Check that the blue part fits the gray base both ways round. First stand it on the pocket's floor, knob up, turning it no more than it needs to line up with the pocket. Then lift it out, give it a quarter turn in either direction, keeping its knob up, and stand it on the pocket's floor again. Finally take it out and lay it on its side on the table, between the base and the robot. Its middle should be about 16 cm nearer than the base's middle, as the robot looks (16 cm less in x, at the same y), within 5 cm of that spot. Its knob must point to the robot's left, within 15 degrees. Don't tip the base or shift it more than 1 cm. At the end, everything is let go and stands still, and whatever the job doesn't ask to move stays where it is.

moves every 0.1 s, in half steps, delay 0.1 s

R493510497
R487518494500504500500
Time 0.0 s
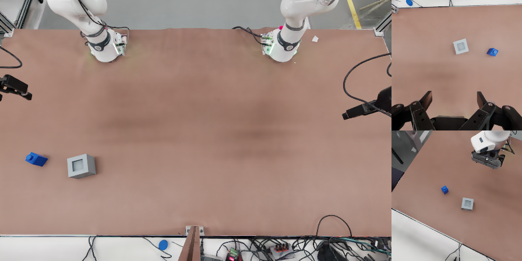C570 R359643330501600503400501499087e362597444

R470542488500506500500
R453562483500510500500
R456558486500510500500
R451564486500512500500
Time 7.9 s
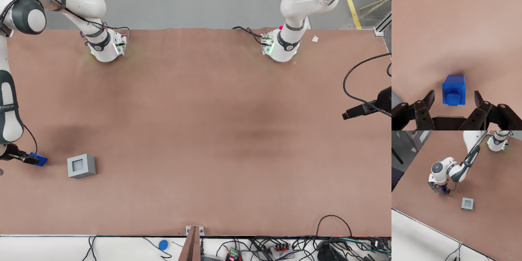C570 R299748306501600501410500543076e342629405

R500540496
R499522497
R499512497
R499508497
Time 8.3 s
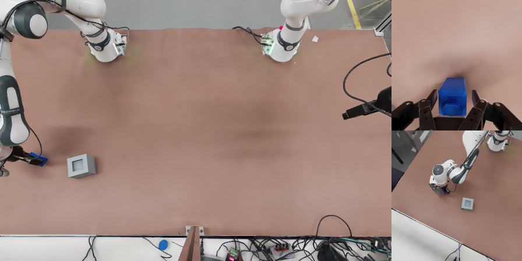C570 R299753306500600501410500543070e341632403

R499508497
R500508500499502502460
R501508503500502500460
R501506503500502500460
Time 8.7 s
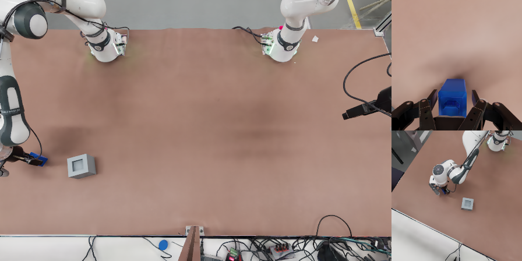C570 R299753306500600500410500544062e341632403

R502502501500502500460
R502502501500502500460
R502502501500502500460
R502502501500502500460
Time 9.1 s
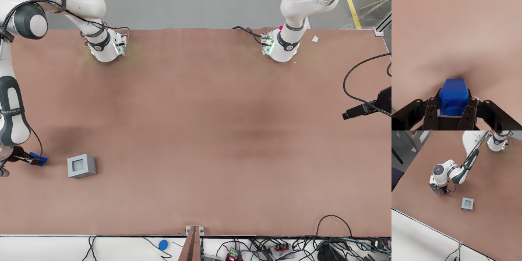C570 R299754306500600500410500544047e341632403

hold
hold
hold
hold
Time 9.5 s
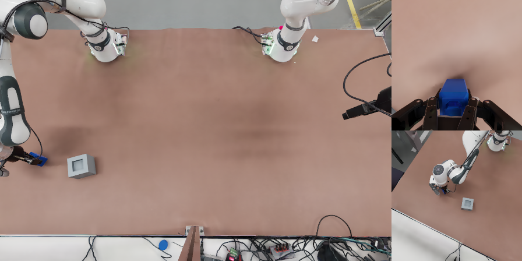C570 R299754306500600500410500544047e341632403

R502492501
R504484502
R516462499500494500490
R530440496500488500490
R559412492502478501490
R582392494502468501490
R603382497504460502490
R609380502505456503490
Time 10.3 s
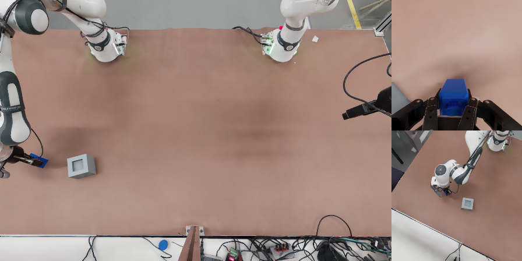C570 R305747302501600498408501539047e344629404

R600398506505456504490
R584418508506458507490
R566436510506460507490
R564454510506460507490
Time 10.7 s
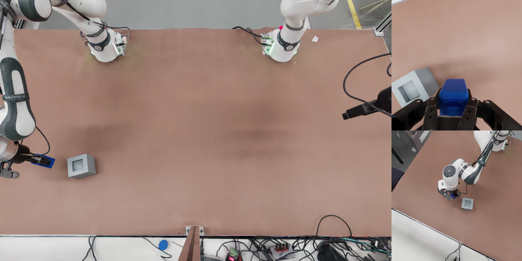C570 R326732299503600497402503520047e351621409

R565464508505460509490
R559470505505462509490
R566476504505462509490
R566480504505462509490
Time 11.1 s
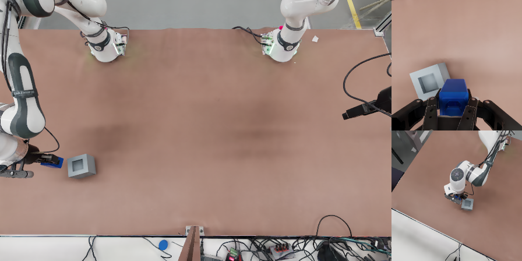C570 R338729298504600498400504503047e354620410

R561484502505462509490
R535482505505472509490
R524486505504474511490
R516490503504476511490
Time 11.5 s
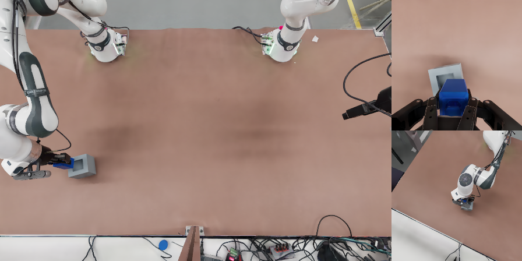C570 R349729297504600498401504490047e357620409

R514492502504476511490
R515494500505478509490
R508494502503482508490
R500496500503484508490
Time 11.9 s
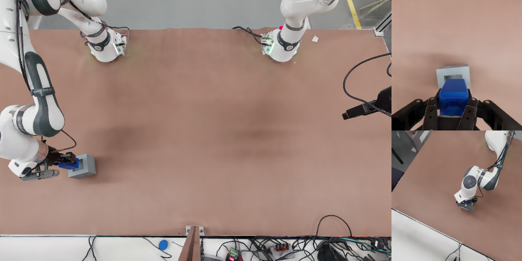C570 R355730296504600498402503482047e358620409

R496498498502486510490
R495500497502486510490
R495502496502486510490
R494498495502488510490
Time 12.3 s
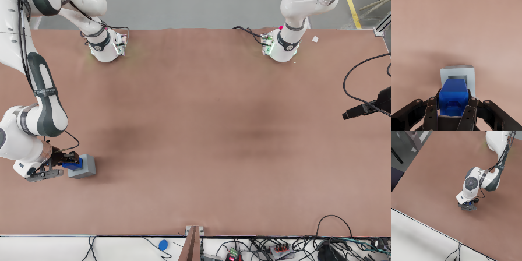C570 R358731297504600499402504479047e359620409

R487498494500490509490
R484498492500490509490
R481496493500492509490
R481494493500492509490
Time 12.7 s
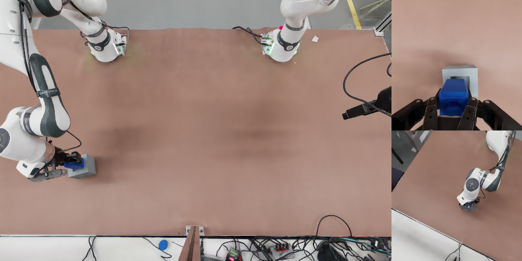C570 R359732297504600500403504477047e359621408

R479492493500492509490
R480490491500492509490
R480490491500492509490
R480488491500492509490
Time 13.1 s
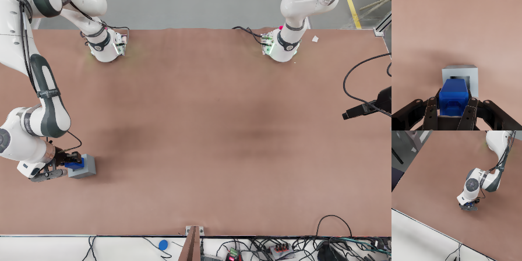C570 R359733297504600500403504477047e359621408

R484488491499494506490
R490490493500496504490
R494494495
R496498498
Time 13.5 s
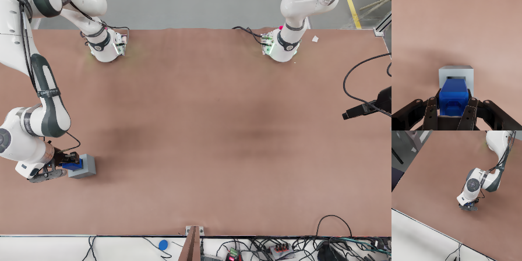C570 R357731296500600499403500474047e359621408

hold
hold
hold
hold
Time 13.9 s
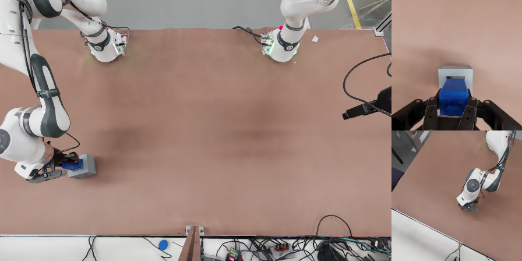C570 R357731296499600500404499474047e359621408

hold
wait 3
R502504501499498502490
R504508500498498504490
R504514500
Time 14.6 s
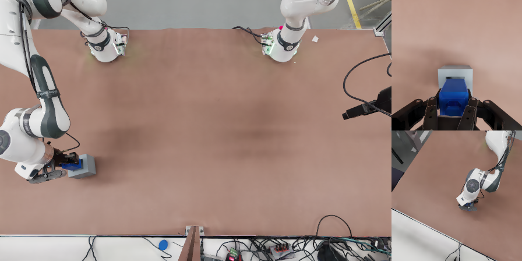C570 R357731296499600500404499473047e359622407

R504520500
R503518499
R501512498
R502506496
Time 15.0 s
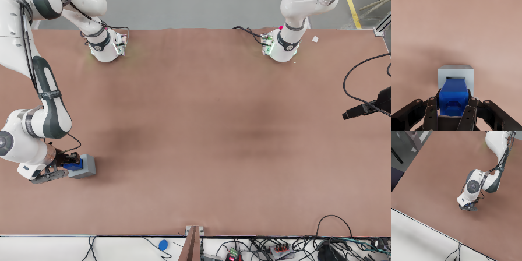C570 R357733296499600501404499473047e359622407

R502504496
R502502496
R502502496
hold
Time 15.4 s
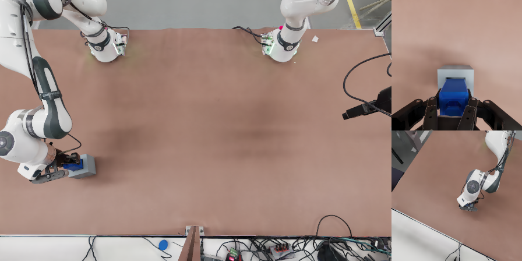C570 R357734296499600500404499473047e359622407

R502504501
R500504504
R499502506
R497502505
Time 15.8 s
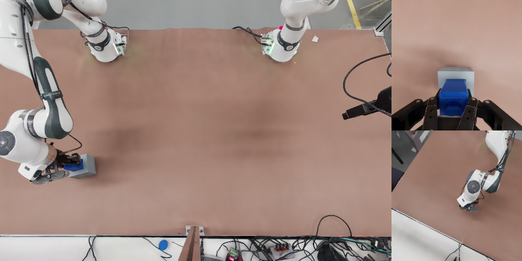C570 R357734295499600499404499472047e359623407

R497500505
R497500505
R497500505
R497498505
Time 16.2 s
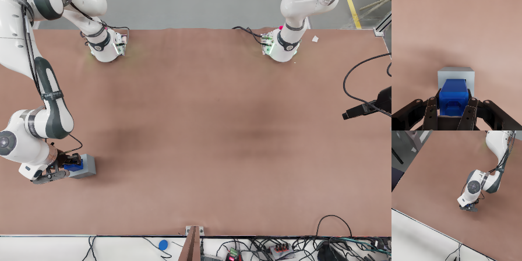C570 R358734295498600499404498473047e360622407

R497498505
R497498505
R497498505
R497498505
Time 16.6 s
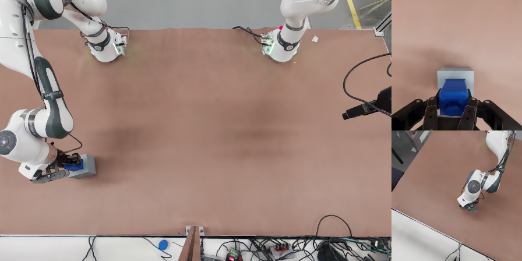C570 R357734296498600499404498473047e360622407

R502496501
R503492499
R503492497
R503494499
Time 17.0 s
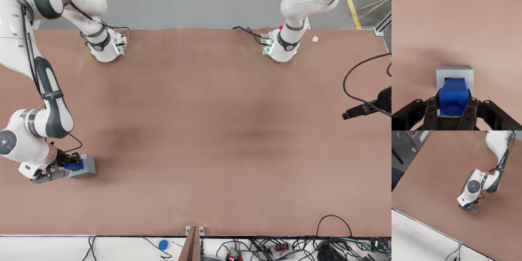C570 R357734296498600499404498473047e360622407

R503498499
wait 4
R503504499
R503508499
R503508499
R501508498
R501506498
R499506497
R499506497
R501506498
R501506498
R499506497
R499506497
R501506498
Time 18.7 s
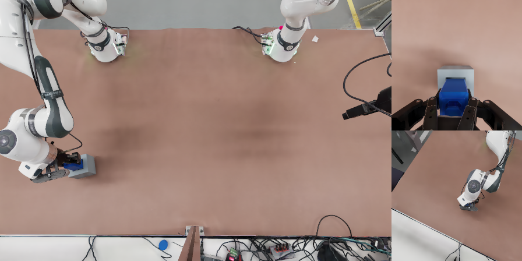C570 R357734296498600499404498473047e360622407

R500504496
R500498496
R498494495
R498492495
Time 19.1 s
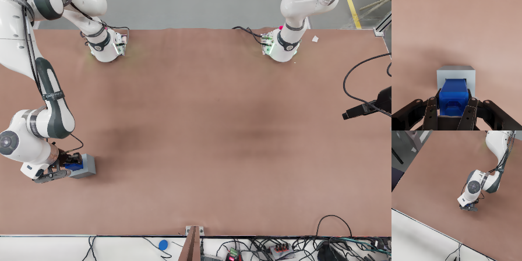C570 R357736296498600500404498473047e360622407

R497492497
R499492497
R499492497
R499494497
R498496499
hold
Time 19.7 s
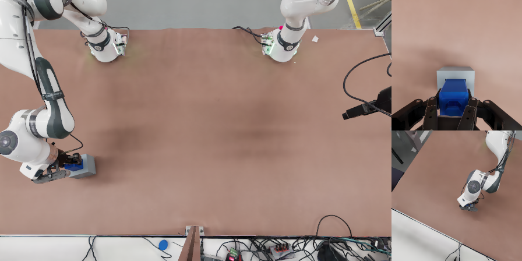C570 R357735296498600499404498473047e360623407

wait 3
R501498503
R501498503
R501502503
R501504503
R502510501
R502514501
R502516501
R501520503
R501522503
R499524502
R500524500
R500522500
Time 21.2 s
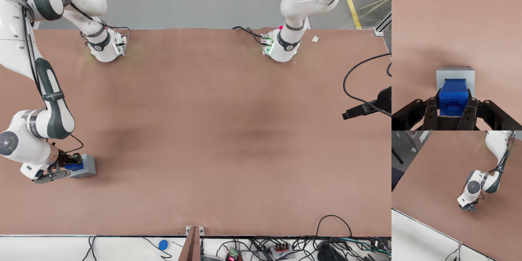C570 R357736296498600500404498473047e360623406

R501520498
R499516497
R499516497
R499516497
R499516497
R499514497
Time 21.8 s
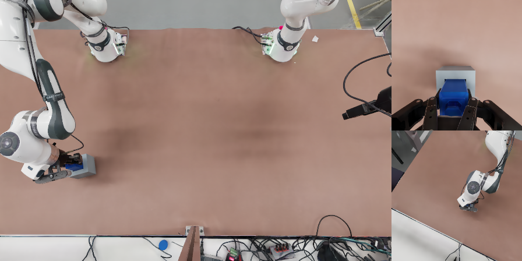C570 R357737296498600500404498473047e360623406

R500510500
R500508500
R500508500
R500504500500500500514
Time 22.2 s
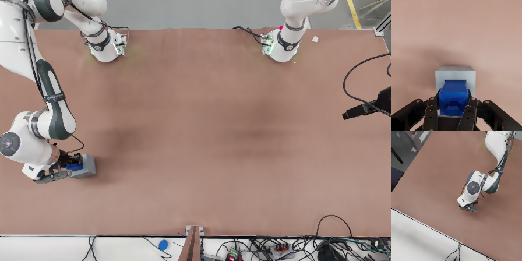C570 R357738296498600500404498473047e360624406

R499500502500500500514
R499500502500500500514
R499500502500500500509
hold
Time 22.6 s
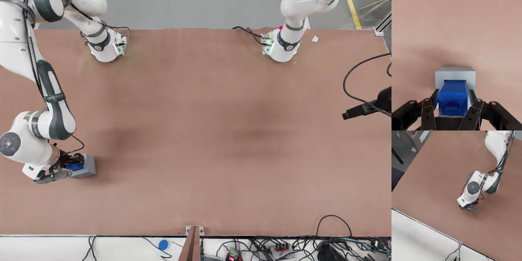C570 R357738296498600500404498473061e360624406

R501496503
R501496503
R501496503
R501496503
R501496503
R501496503
R501496503
R501496503
R501496503
R501496503
R501496503
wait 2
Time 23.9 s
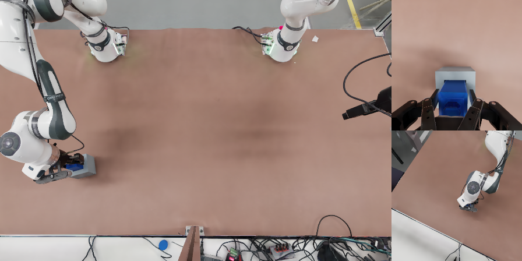C570 R357738296498600499404498473061e360624406

hold
hold
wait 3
R500500500502500501460
R500500500502500501460
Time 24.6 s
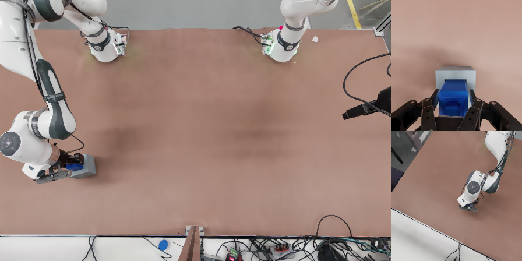C570 R357738296498600500404498473061e360623406

R500500500500500500460
R499500497500500500460
R499500497500500500460
R499500497500500500460
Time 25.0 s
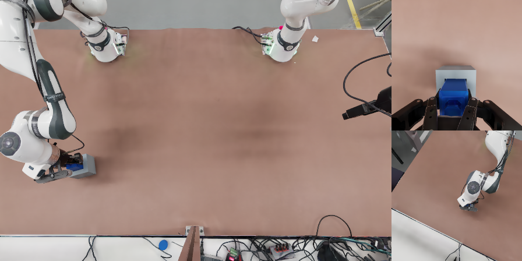C570 R357738297498600500404498473047e360623406

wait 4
R500492496
R498486495499500502490
R499480493
R499474493
R498470495
R500468496
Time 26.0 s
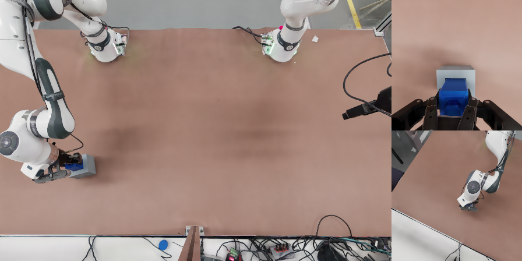C570 R357736296498600500404498473047e360623407

R500472496
R500474496
R500482496499512502490
R502490496499524502490
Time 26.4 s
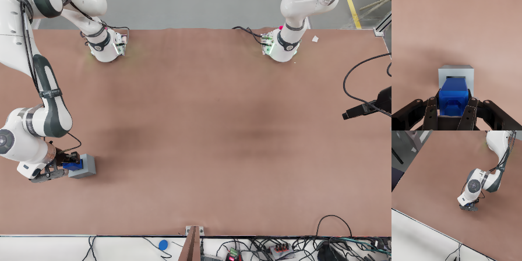C570 R357732297498600500404498473047e360621408

R502494496497562501490
R502498496497596501490
R502498496497626501490
R507498494495642497490
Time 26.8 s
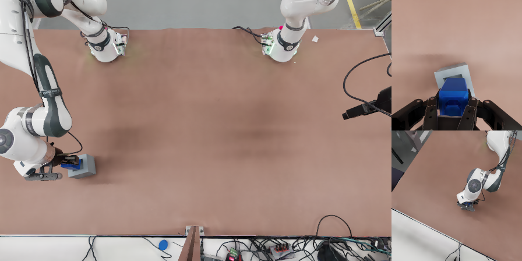C570 R356731297496600501400496505047e361621408

R510498493493650497490
R510498493493652497490
R510500493493622497490
R509502495495592496490
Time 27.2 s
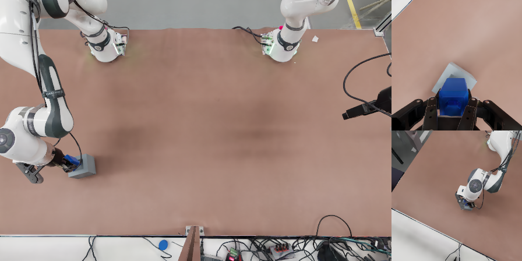C570 R356730297495600502430495571047e365621408

R511506496496568494490
R508508497499556493490
R507508499499546493490
R508510497501540494490
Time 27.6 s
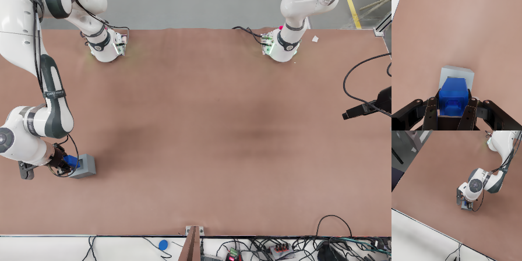C570 R356730296496600502459497591047e367621408

R509510495500528496490
R510510493500518496490
R510508492498510495490
R510508492498508495490
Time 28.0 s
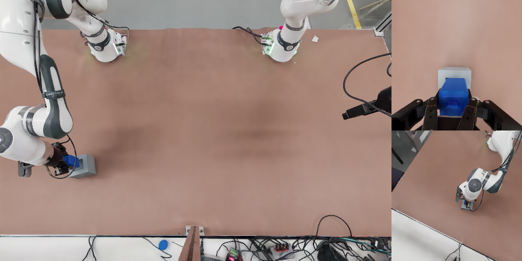C570 R356730297497600503470496595047e367621408

R510508492497506497490
R510508492497506497490
R508508493
R506506492
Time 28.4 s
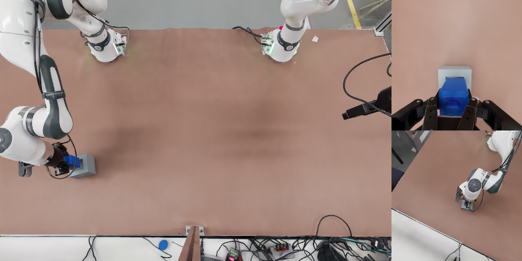C570 R357730297499600503472497596047e368621408

R502504492
R499502493
R497500497
hold
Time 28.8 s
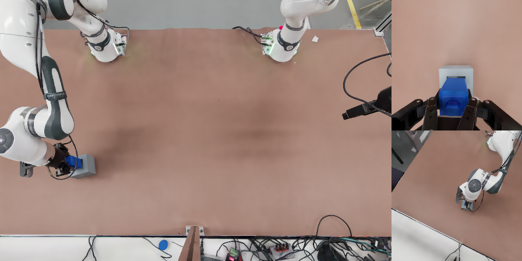C570 R358731296499600502473498596047e368621408

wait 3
R502504501
R504508502
R504514502
R504518502
R503516503
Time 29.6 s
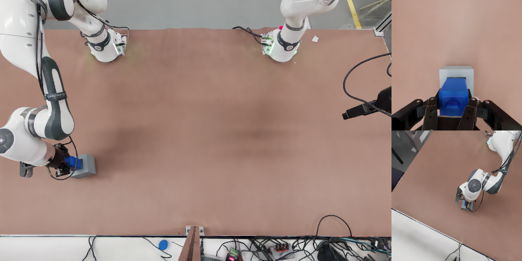C570 R357732296499600502473498596047e368622407

R503510503
R505506504
R505502504
R505500504
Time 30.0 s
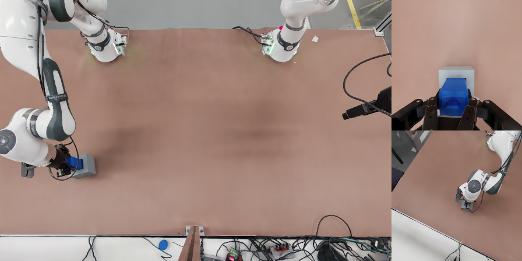C570 R357733296499600502473498596047e368622407

R505500504
R505500504
R503500503
R503500503
R502500505
R500500504
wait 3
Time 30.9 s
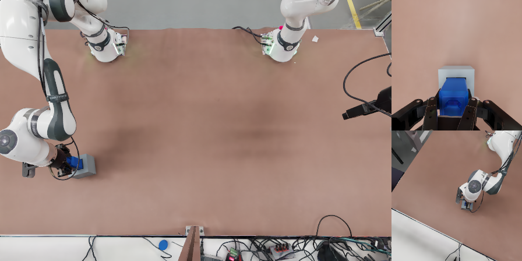C570 R358734296499600502473498596047e369622407

hold
R501496503
hold
hold
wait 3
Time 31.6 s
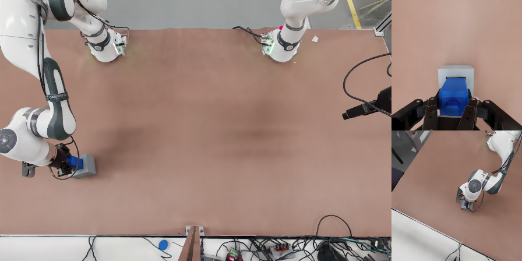C570 R358733296499600502473498596047e369622407

hold
R499504497
R499506497
R498510495
R499514493
R498518495
R498522495
R498524495
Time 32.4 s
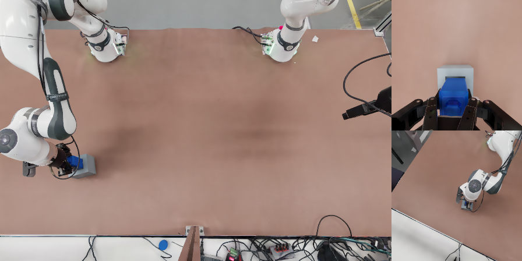C570 R358734297499600502473498596047e368622407

R498524495
R498526495
R498528495
R498532495
R497534497
R498534495
R498532495
R500532496
R500532496
R500532496
R500532496
R500532496
R500534496
R498514495
R498494495
R498494495
R496494494
R498500495
R497506497
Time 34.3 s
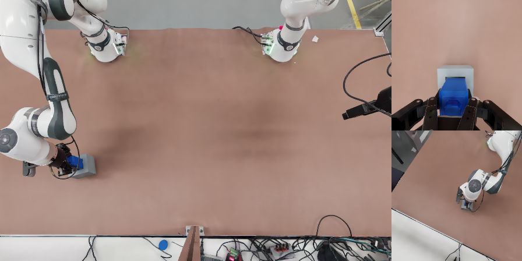C570 R358734297499600501473499596047e368622407

R497508497
R497508497
R497506497
R498506495
R498506495
R498506495
R498506495
R498506495
R498504495
R498504495
R498504495
R498504495
R498504495
R498504495
R498498495
R498490495
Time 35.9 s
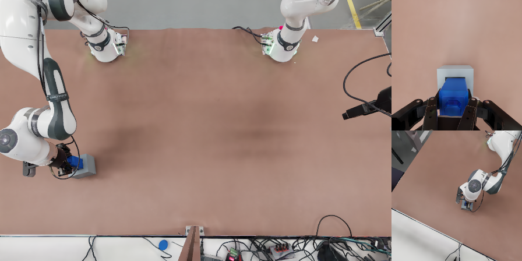C570 R358734297499600502473498596047e368622407

R499490497
R500488500
R502486501
R501488503
